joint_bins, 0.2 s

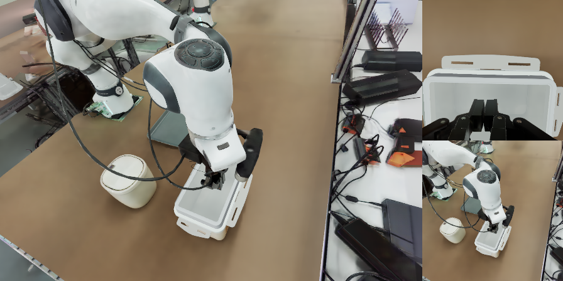R joints -24 46 1 -64 -1 110 -23, 701 -297 151, -1 0 -100, 3 -100 0, 0. Camera 843 -535 645, -34 56 -76, 91 41 -11

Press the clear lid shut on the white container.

128 128 128 126 128 130 128 0
